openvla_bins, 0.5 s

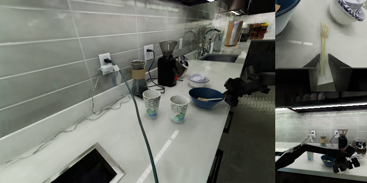R 544 23 701, -19 30 93, 61 -71 35, 16. Camera 404, -8 -88 -46

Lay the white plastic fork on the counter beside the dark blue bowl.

146 96 77 127 134 127 165
